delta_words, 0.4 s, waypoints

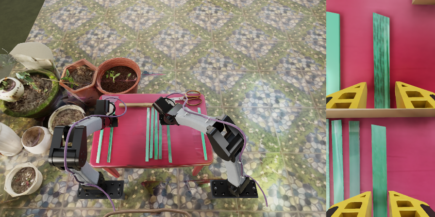R 16 947 439, -7 92 38, 100 6 4, 13. L -294 982 445, -1 90 43, 100 0 3, 25. Camera 995, -1 88 47, 100 1 0

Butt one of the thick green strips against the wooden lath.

R left 16 down 9 away 5 tipaway 2 cw 2 tipleft 1 close 13 L right 1 down 1 away 4 tipaway 0 close 1
